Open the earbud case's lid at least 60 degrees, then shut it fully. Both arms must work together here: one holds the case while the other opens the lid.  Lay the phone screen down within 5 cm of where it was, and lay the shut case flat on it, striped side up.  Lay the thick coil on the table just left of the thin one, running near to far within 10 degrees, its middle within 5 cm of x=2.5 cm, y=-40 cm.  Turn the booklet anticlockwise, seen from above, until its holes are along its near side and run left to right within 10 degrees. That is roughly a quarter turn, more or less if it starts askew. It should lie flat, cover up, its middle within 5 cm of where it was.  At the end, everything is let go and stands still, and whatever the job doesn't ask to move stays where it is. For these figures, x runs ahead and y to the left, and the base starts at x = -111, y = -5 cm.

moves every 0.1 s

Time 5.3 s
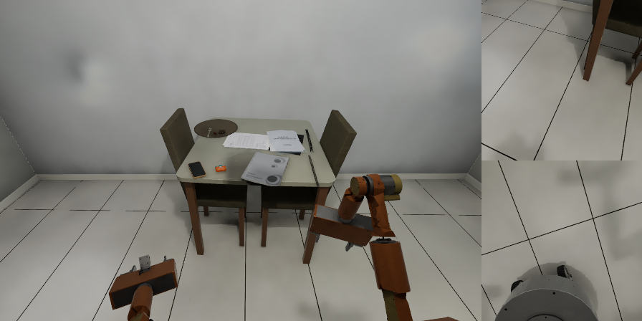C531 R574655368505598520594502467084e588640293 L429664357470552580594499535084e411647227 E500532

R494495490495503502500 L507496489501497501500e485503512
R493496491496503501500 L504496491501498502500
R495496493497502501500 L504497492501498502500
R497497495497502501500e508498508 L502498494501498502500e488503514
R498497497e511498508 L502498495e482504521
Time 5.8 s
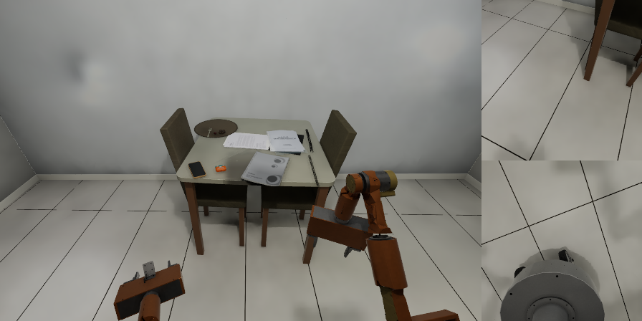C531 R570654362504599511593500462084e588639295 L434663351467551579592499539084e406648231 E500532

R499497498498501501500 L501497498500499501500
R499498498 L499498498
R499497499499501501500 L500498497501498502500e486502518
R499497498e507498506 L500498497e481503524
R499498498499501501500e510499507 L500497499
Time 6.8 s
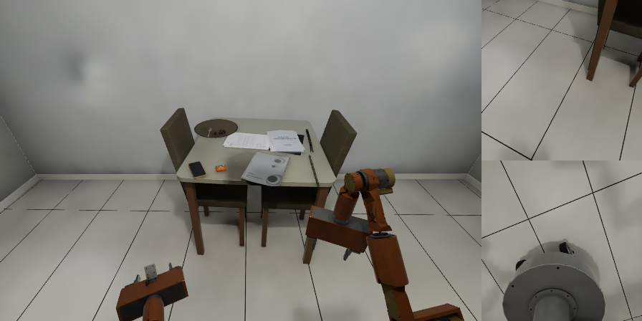C531 R568653359503600508592500461084e590638297 L436662349465551579591500541084e399649240 E500532

R502498503 L497499501
R501499502 L498500501
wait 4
B505500500
B510500500
B514500500
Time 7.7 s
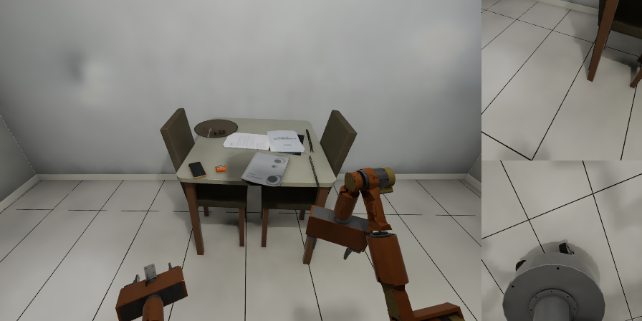C531 R568653360503600508592500461084e590638298 L435662350465550579591500541084e399649240 E500532

B518500500
B519500500
B519499500
B519499500
B519499500
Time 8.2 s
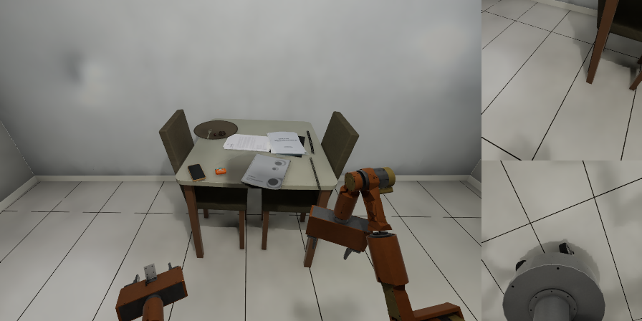C534 R566659359503600508592500462084e588644298 L433668348464550579591500542084e397655239 E500532

B519499500
B519499500
B519499500
B519499500
B519499500
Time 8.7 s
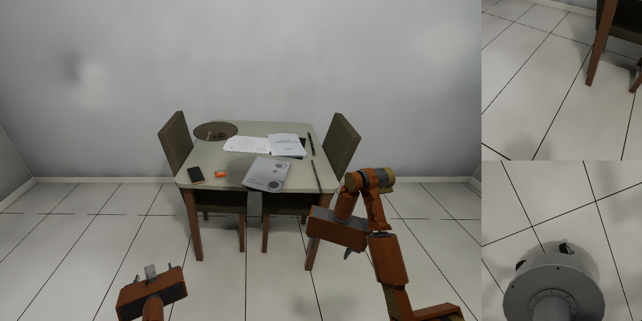C532 R567657362503600508592500461084e589642300 L434666351464550579591500541084e397653242 E500532

B519499500
B519499500
B519499500
B519499500
B519499500
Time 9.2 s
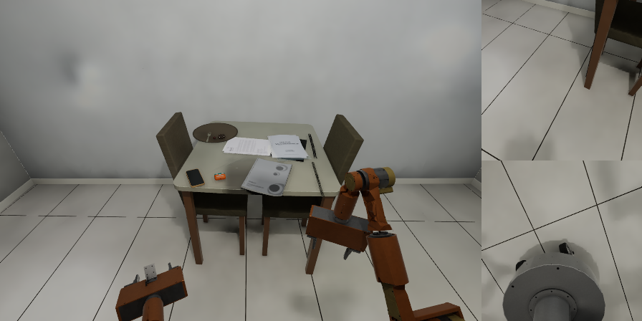C533 R566656362503600508592500461084e589642300 L434665351464550579591500541084e397652242 E500532

B519498500
B519498500
B519498500
B519499500
B519499500
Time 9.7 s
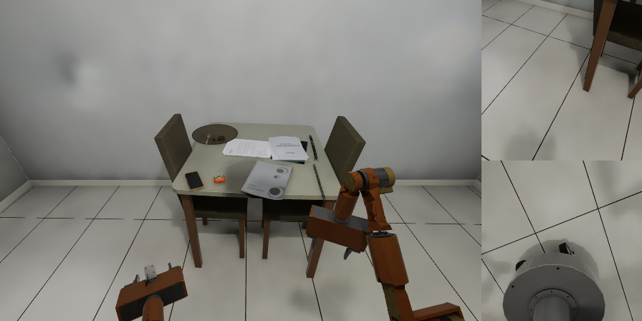C533 R569655363503600508592500461084e590641301 L436665353465550579591500541084e399652244 E500532

B519499500
B519499500
B519499500
B519499500
B519499500
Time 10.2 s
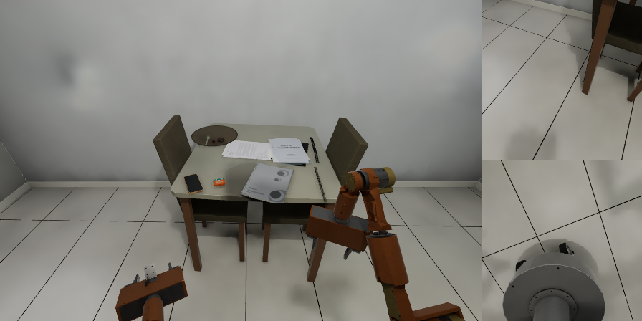C533 R570654360503600508592500461084e592639299 L437663350464550579591500541084e400650241 E500532

B519499500
B519498500
B519498500
B519498500
B519499500
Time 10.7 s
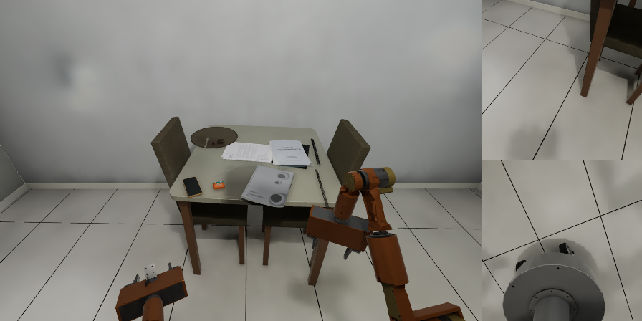C533 R567655361503600508592500461084e589640299 L434664351465550579591500541084e397651242 E500532

B519499500
B519499500
B519499500
B519499500
B519499500
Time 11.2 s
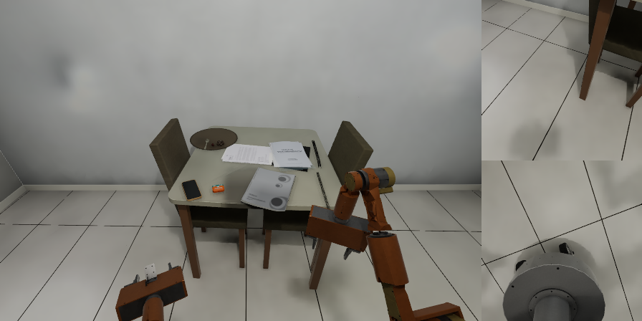C533 R565656360503600508592500460084e587641298 L432665352466550579592500540084e394652243 E500532

B519499500
B519499500
B519499500
B519498500
B519498500
